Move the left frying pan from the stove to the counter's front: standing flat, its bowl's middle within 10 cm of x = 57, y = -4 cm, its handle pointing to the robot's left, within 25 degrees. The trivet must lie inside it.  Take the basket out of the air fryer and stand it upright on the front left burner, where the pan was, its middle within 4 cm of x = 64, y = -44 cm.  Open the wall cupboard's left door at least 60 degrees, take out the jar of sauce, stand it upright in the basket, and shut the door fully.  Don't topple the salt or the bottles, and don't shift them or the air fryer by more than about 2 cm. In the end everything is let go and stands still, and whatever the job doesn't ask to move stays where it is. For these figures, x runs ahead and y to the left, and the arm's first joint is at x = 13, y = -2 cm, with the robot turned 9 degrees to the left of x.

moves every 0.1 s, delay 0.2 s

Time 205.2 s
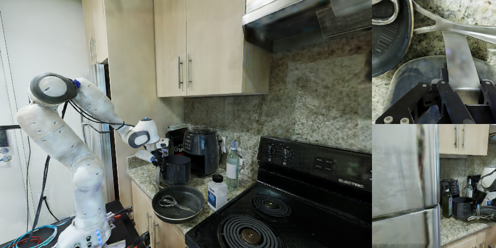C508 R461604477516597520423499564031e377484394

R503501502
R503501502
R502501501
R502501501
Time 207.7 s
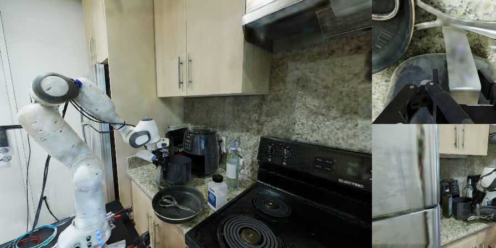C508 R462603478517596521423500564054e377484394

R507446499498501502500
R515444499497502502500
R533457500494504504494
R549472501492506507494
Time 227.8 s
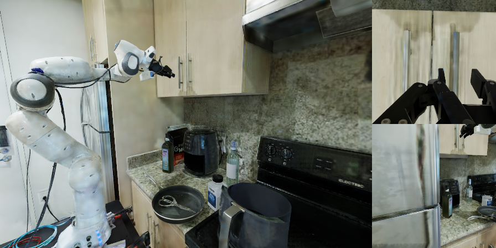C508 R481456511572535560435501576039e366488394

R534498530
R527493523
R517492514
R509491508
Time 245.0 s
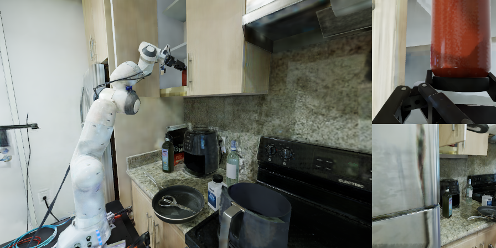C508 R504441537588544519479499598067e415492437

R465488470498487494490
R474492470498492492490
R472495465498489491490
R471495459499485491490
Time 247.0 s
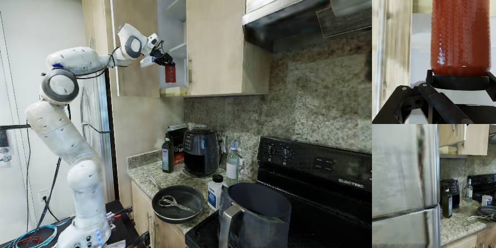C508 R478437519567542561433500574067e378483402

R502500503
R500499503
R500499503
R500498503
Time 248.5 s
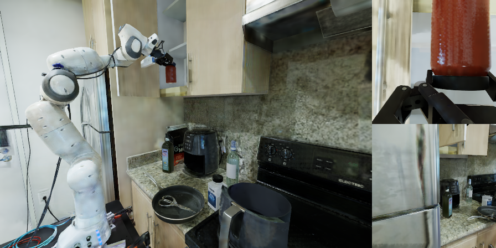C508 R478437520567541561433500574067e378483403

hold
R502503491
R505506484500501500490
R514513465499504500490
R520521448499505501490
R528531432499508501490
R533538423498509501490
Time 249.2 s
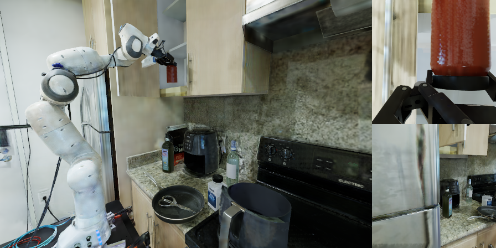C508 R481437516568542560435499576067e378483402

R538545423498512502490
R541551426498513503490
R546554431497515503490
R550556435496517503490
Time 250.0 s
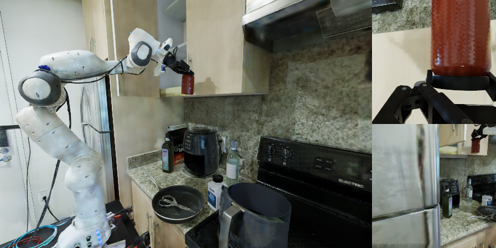C508 R510460478578550536459497591067e372485397

R554554441498521505490
R552553441498520504490
R547553440498519504490
R544554439498519503490
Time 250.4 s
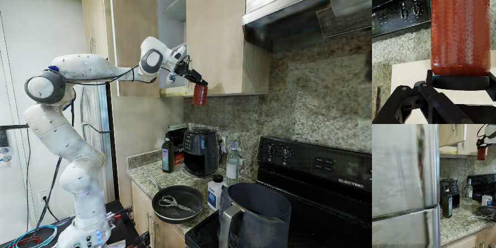C508 R530477458581557516483497598067e376484403

R540554437498518503490
R537555435498518502490
R533555434498517501490
R530555433498516501490
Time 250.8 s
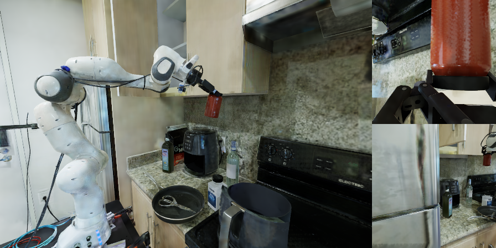C508 R545492439580560500502497600067e383483407

R525556432498515501490
R523555431499515500490
R520555431499514500490
R518555431499514500490
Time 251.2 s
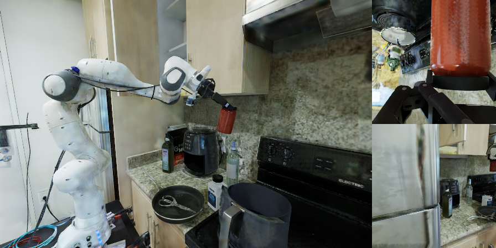C508 R554506421578562487517498598067e389482408

R518555432499514500490
R518555433499513499490
R517558437499512499490
R516562440499512499490
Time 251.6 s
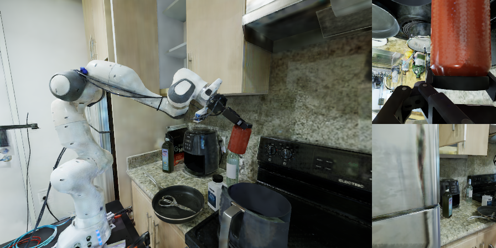C508 R563524395574562473535499594067e399482407

R512572455499509500490
R509580468500506500490
R505584486
R500585498
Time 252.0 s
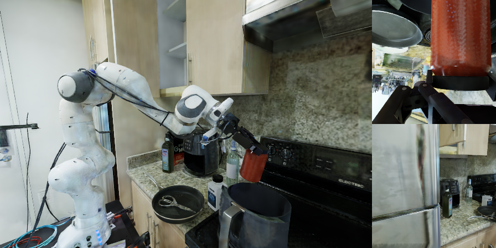C508 R568541379571561465545499589067e410483403

R497577505
R495568508
R495554507
R496543506
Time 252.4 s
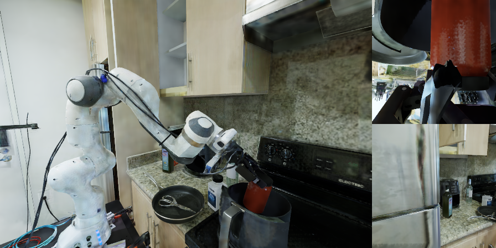C508 R570570375569562463547499588067e422486397

R497529505
R498519505
R498508504
R497504505
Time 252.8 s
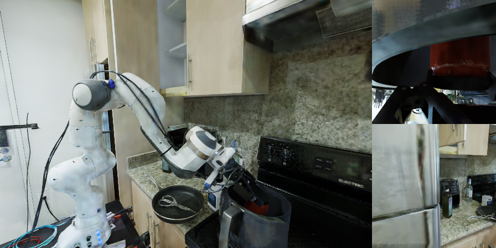C508 R569582376570562464547498588067e427488395

R495504505
R494504505
R494504505
R493504505
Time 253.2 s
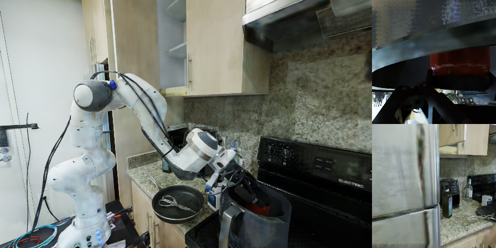C508 R570582375570561464547497588067e428489395

R493504505
R493504504
R493504503
R493504502
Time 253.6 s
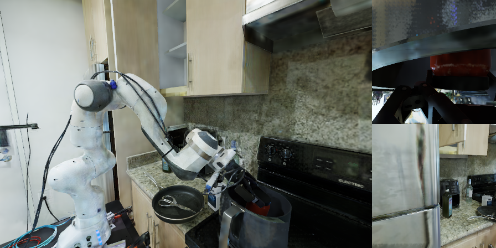C508 R570582376571561464546498589067e428489395

R493504501
R493504500
R493504499
R495504499
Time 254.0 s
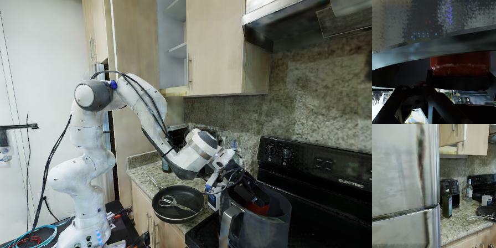C508 R570582377571561464546499589067e428489395

R496504498
R497504498
R498504498
R498504498
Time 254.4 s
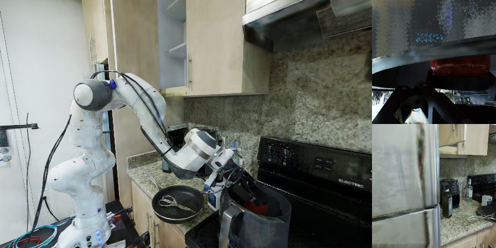C508 R569582377571561464546499589067e427488396

R499504498
R499504498500501501521
R499504498500501501521
R499504498500501501521
R501500498500500500514
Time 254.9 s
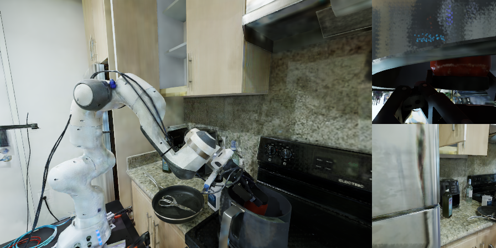C508 R569583377571561464546499589070e427488396

R505494499500500499506
R507492500
R507492501
R506493501
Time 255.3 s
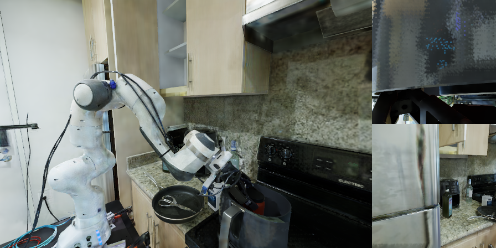C508 R567585377569562464547500588087e427488396

R505495501
R503498501
R502500502
R501501502
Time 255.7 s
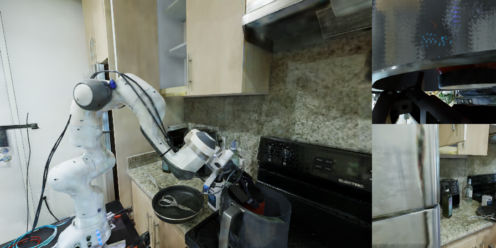C508 R568583376570561463547499588087e427488396

R497494504
R494487505
R484467510
R475450514
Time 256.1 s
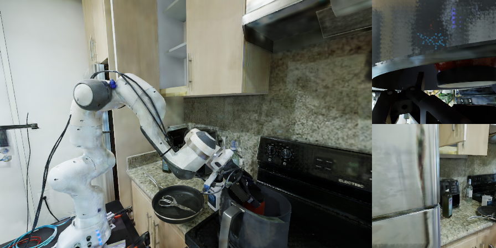C508 R569582377570561464547499588087e427488396

R461436525499496499500
R449430533498494499500
R439432542498491498493
R434437548498489498493
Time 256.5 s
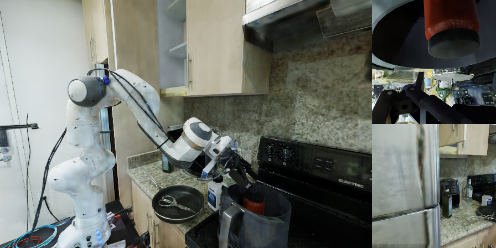C508 R565566383572561466545497589087e415484401

R432442551498488497491
R432445550499488497500
R433446549499487497492
R434447549499487497500
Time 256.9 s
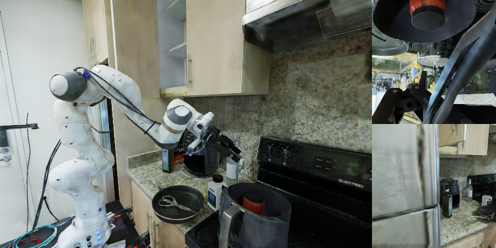C508 R551545399577558474534496594076e393482407

R434448547499488497493
R435450548499488497500
R435451547499488498492
R435452546499487498500
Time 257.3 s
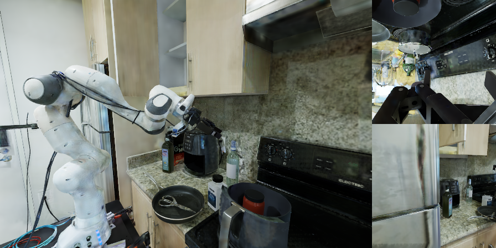C508 R537529413582554484522495597070e373485405

R434454545500487498493
R434456544500487498500
R432459542500488498493
R431461541499488498500
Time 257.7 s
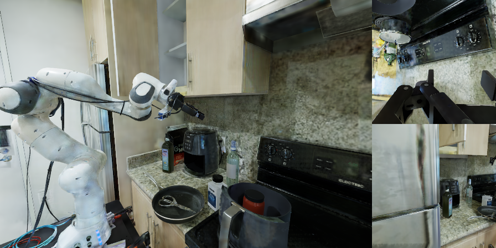C508 R518509432586551497507495600060e354494394

R429463540499488498494
R428463540499488497500
R426464538499489497494
R425464537499489497500
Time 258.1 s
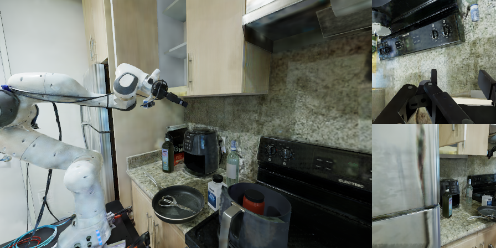C508 R497496446587548509493494600053e344503383

R424467535499490498495
R423468534499490498500
R422471532498490498500
R421473531498490498500
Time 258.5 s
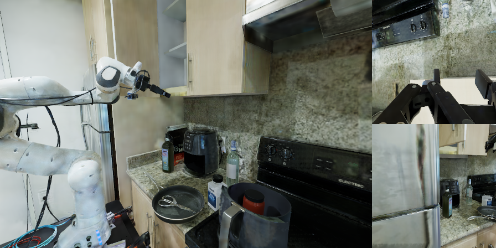C508 R477487457588544518482494598049e339512375

R420475529498491498495
R419477528499491498495
R419479527499492498495
R419480526499492498500
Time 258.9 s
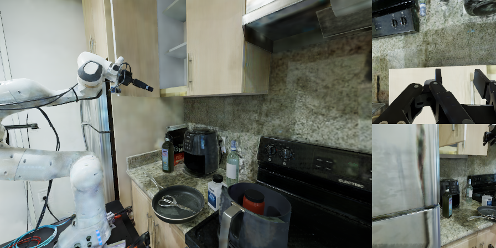C508 R449477468586541529470496595043e337519368

R419480526499493499500
R419480527500493499500
R419479527500493499500
R419479528501493499500
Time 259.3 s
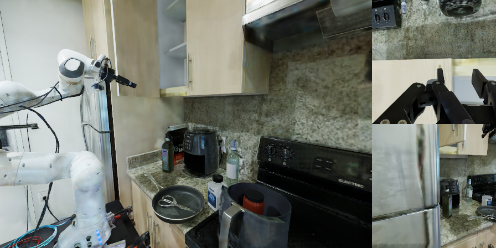C508 R423472477584539538460498592042e336523365

R419479528501493500494
R419479529501493500494
R426478535501494500494
R433478541501494501500
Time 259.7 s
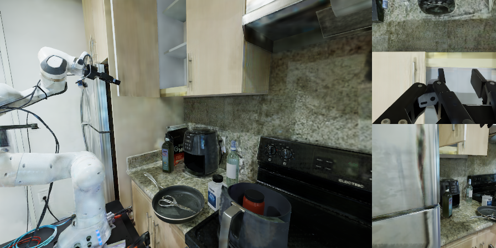C508 R397466485581535546451500587035e335524366

R453479551500497502500
R471479560500499503500
R491481560500501503500
R504483557501502504500
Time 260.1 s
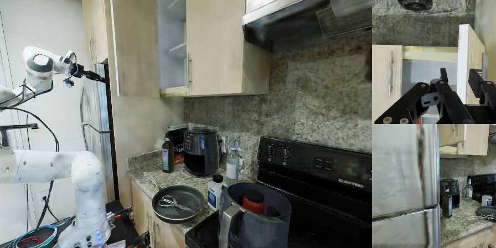C508 R376462496579533552444502583034e334521372

R509485544501502504500
R507487534502501503500
R504488521502500503500
R501490513503500502500
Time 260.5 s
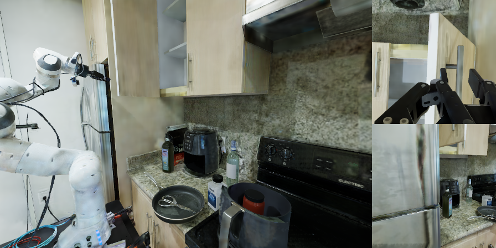C508 R377460508579535551445503584034e333515382

R501492507503500502500
R502493506503501502500
R503495505503501502500
R503495505503501502500
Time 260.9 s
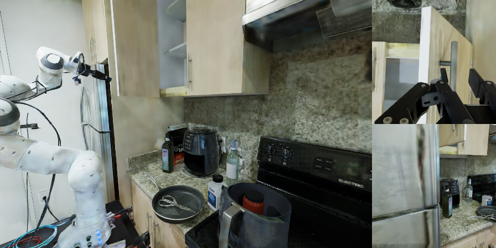C508 R377459511578535551444502583034e334513385

R503496505
R503496504
R502497503
R502497502
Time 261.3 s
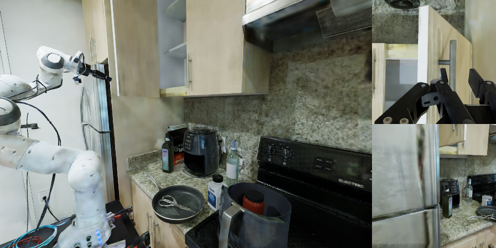C508 R377459512578536552445500583034e335512385

hold
hold
hold
hold
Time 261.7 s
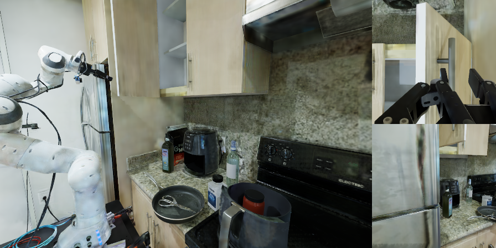C508 R377458513577536552445499583034e335511386

hold
hold
hold
hold
hold
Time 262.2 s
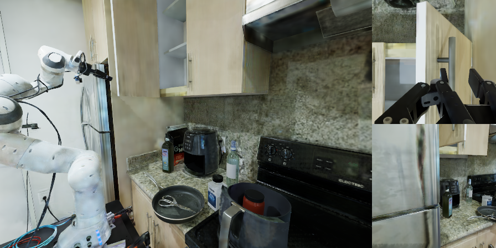C508 R377458513578535552445499583034e335511386

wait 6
R504501503
R509501507500501499500
R519500514499501499495
R528500521499502498495
R532500524499502499495
R532500524
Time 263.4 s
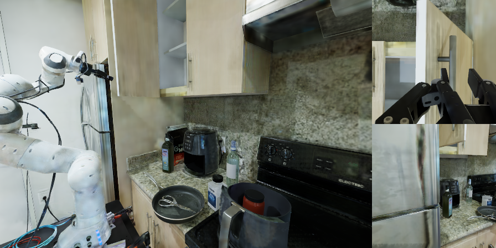C508 R380457515579534551446500584029e335511388

R525500519
R518500514
R510501509
R505501506
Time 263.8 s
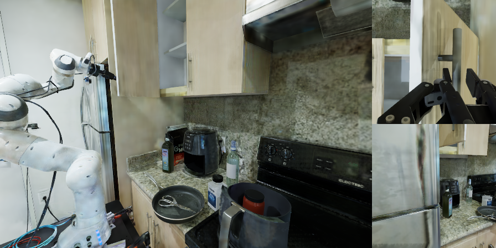C508 R388457520580534550447500585027e336509391

R502501504
R502501503
R502501503499499500473
R502500502499499500473
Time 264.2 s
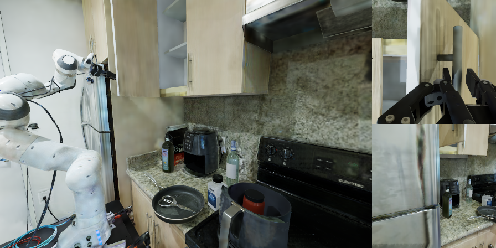C508 R389457521580534550447500585027e336508392

R502501502499499500476
R502501503499499500486
R502501502499499500487
R502501502499499500487
